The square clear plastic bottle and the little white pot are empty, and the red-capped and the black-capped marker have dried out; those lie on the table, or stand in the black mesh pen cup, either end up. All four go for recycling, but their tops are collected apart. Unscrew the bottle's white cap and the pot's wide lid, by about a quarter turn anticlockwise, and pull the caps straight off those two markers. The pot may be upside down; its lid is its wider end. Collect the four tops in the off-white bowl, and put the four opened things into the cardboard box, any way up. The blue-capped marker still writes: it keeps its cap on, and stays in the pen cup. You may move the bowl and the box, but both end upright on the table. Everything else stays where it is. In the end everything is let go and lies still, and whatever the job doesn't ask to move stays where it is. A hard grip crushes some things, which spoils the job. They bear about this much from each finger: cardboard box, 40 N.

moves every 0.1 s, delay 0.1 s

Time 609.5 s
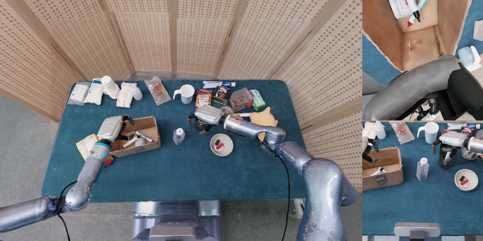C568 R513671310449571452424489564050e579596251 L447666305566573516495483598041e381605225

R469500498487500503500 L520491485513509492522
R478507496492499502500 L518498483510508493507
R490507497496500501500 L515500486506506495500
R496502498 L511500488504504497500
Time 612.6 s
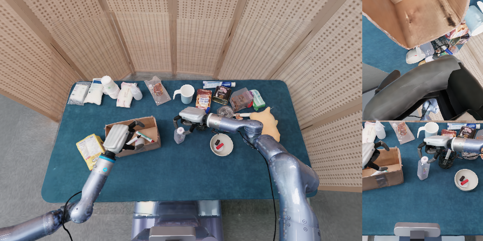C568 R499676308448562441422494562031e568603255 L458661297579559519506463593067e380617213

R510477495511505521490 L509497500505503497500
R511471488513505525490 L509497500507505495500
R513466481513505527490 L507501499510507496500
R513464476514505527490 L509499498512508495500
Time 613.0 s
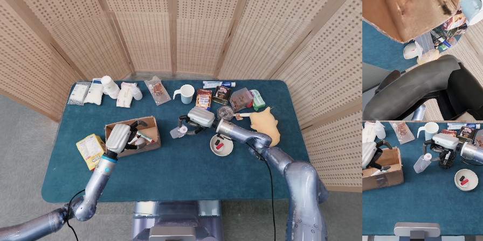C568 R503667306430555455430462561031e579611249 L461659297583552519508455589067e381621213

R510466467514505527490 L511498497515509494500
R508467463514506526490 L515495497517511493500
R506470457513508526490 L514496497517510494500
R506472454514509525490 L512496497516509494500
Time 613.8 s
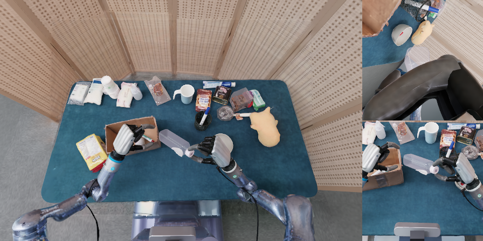C568 R508646275402511485484411543031e585637225 L469655295595529514514424563067e394634221

R503494491503502505490 L507497498
R502497497 L503499499
R502499501
R501499501
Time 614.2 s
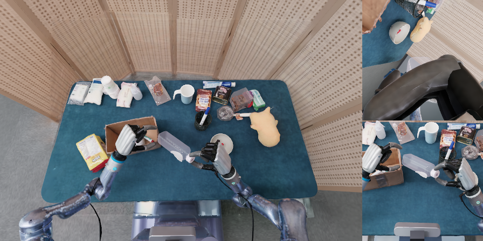C568 R508644271401505488490409540031e583641222 L471654294595527513514422561067e396636222

R501499501
R501498501
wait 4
L512499496500499501500
L523499491
L526499489
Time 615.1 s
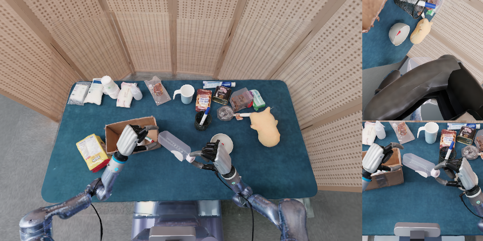C568 R508644271401505488491409540031e583641222 L474654294595529515515421560067e396636222

L522500492
L512500496499499500460
L505501498499500500460
L499501500499500500460
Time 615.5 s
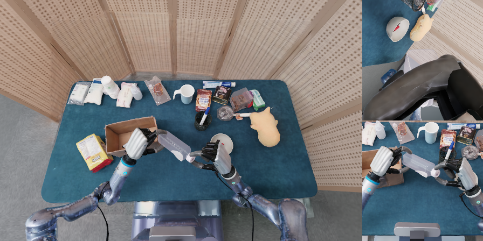C568 R508643271401505488491409540031e583641222 L482654291595529514515422560046e398638222

L499501501500500500462
L499501501500500500462
L499500501500499500462
hold
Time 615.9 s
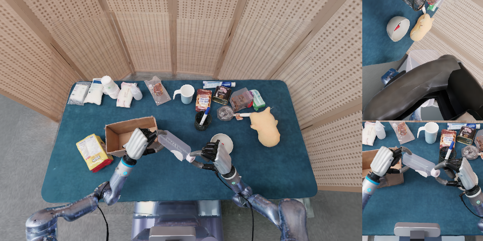C568 R508643271401505488491409540031e583641222 L482654291595529514515422561042e398638222

hold
hold
hold
R500500499504498496490 L499500501495502504490
R500500499508496493490 L499499501491504508490
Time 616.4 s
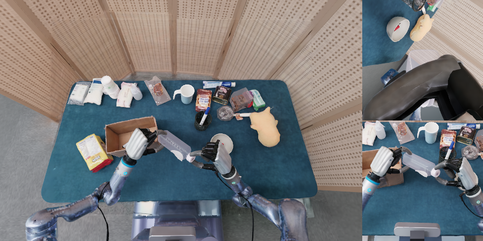C568 R509643271401506488490409540031e583640223 L482654291594530514516423562042e397636222

R500500498514493488490 L498498502486507512490
R500499499518491486490 L499498503482509515490
R500497499519491484490 L499497504480509517490
R500497498520491484490 L499497504480509518490
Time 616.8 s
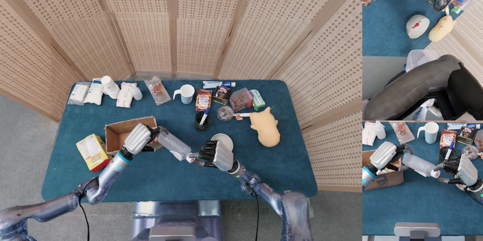C568 R509644271405526482471406520031e583635230 L482654291588547495535442574043e387620226

R501497497520490484490 L499498503480510518490
R501497497520489484490 L498499504480510518490
R501497497517491486490 L498499505484508516490
R500499498514493487490 L500499504489507514490
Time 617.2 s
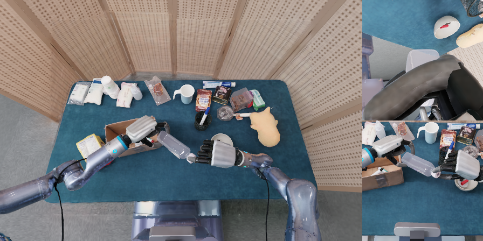C568 R509643271416551481450414489031e584625238 L482654292573560468555476580043e385595234

R500500498510494491490 L499500503493505509490
R500500498507495494490 L498501503497503506490
R499501497504497497490 L498502501499501504490
R499500498
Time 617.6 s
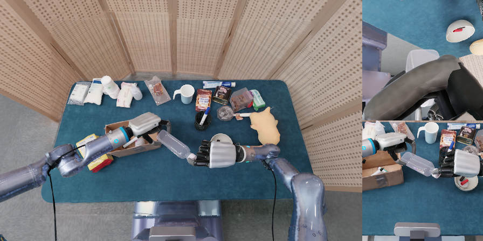C568 R509643271424563484442423475031e584619242 L482654293565564458561490579043e390583239

R499499498
R499499499
R499499499
R499499499
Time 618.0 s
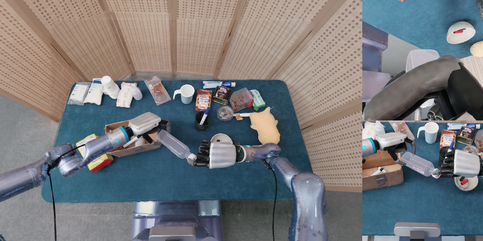C568 R509643271425564484441423474031e584618242 L481654293564564458561491579043e390583239

R499499499
R499499499
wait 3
R505497495499500500490 L496502504
R510494490 L492504507
R524508494494506495490 L484503517507504505490
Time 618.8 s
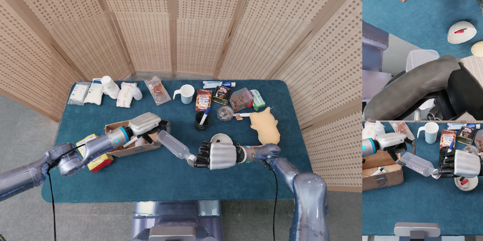C568 R510642269424563482442423474031e586617241 L481654294564564457561491579043e391582240

R534522503489511491490 L480502521512508510490
R542538513484516487490 L477498527518512515490
R545545520482518486490 L476497527520514518490
R545550526480520485490 L476495527521514519490
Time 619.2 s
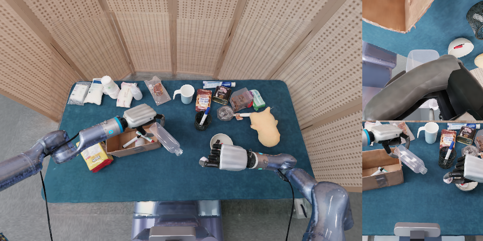C568 R522651269429568481431428496031e594615235 L473655303548580464572488569043e395577242

R543551529480520484490 L476495526521514519490
R539552532480519484490 L473495526521514519490
R536553535479519484490 L471494526521514518490
R532555535479519484490 L464493527520513518490
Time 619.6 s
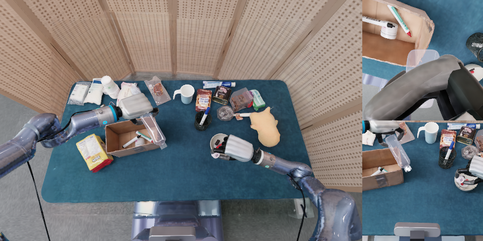C568 R537671281439576476422448534031e597615231 L462652314518597484586492550043e399572244

R529556534480518484490 L458493528519513519490
R525554529482516486490 L453500519518512519490
R522551526483514487490 L452508509516512518490
R515539517488510490490 L460524488514510518490
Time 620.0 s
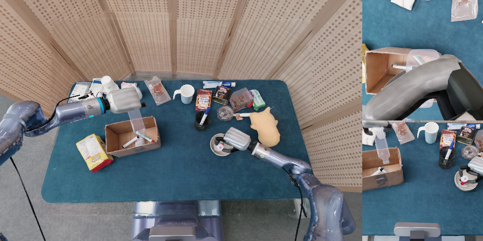C568 R547693292448578466426478563031e594617234 L446651323491599511595505532043e399571243

R509527511493507493490 L467533476515510519490
R505514505497504497490 L482542463512509518490
R505505503 L486543464511508517490
R505500502 L493544467509506513490
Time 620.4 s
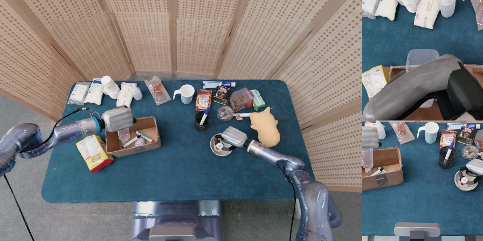C568 R549702296451579462429489570031e591620236 L434663315468587537594526520043e392573237

R505500502 L495544473508505511490
R505500502 L498536482504502506490
R505500502 L500528490501501503490
R504501502 L501514497
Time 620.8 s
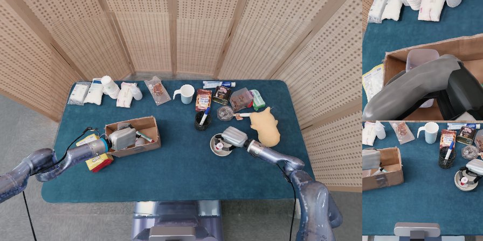C568 R550702296451579463429489570031e591620236 L432678306459578548591538517043e384583232

R502501501 L500506498
hold
hold
hold
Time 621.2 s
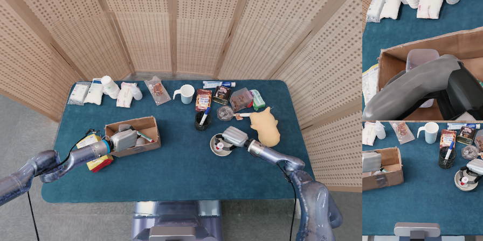C568 R550702296451579463430489570031e591620236 L432681306459577548591538517043e384586232

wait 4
R500500500500500500517 L500500500500500500521
R500500500500500500517 L500500500500500500521
R500500500500500500515 L500500500500500500518
R500500500500500500505 L500500500500500500505
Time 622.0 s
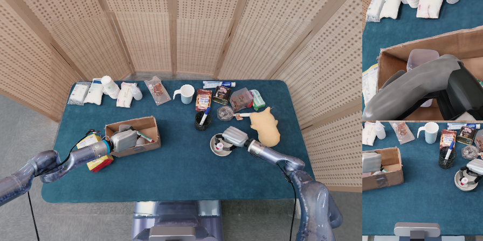C568 R550702296451579463430489570035e591620236 L432681305459577548591538517051e384586232

hold
hold
hold
R501489501 L500490501
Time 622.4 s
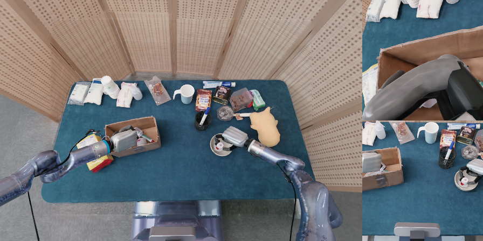C568 R550702296451579463430489570036e591619236 L432681305459577548591538517052e384585231

R502479501 L499480501
R507462506500500500518 L500474502502500500500
R510451509500500500518 L500474501
R511450510501500499526 L496472504503499499512
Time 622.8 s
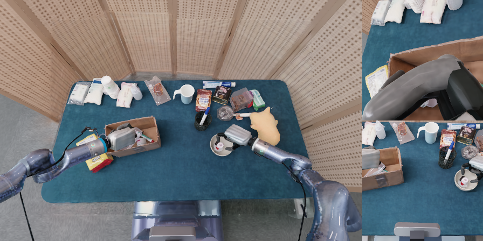C568 R552692296451578462430490570046e595609236 L431674306458577549591538518052e384580230

R509456507501500499520 L493469508504498499512
R505469504501500500512 L490471507500500499513
R503478503501500500505 L488473507497502500509
R500489501 L488474508498503502506
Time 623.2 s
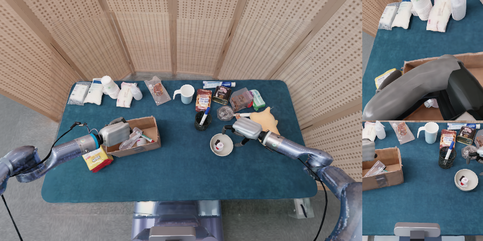C568 R555677299451579463430490571065e598596236 L428663308459577548591536519064e386571228

R499495501 L491475507
R498499500 L496485504
R498499500 L499494502
hold
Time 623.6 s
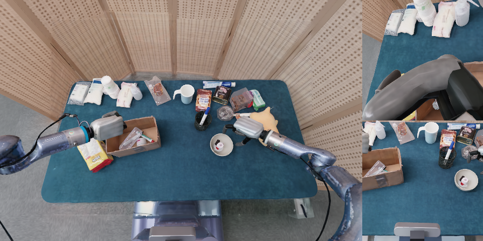C568 R556675299451579463430490571065e598594235 L425656311459577548591538517066e390564229

hold
hold
hold
hold
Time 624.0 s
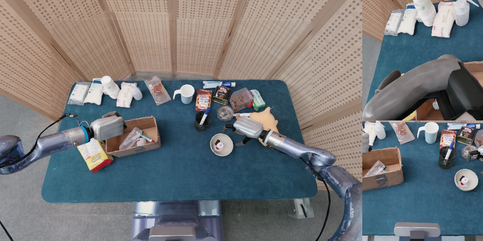C568 R555675299451579463430489571065e598594236 L425655310459577548591538517066e390564229

hold
hold
hold
hold
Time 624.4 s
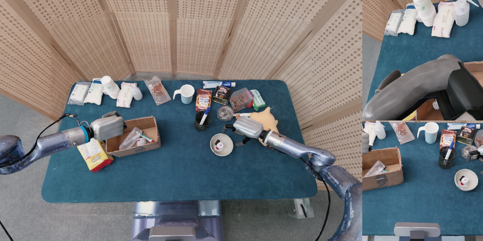C568 R555675299451579463430489570065e598594236 L425655310459577549591538517066e390564229

hold
hold
hold
hold
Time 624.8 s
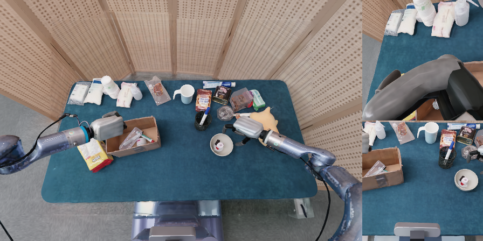C568 R555675299451579463430489570065e598594236 L425655310459577548591538517066e390564229

done
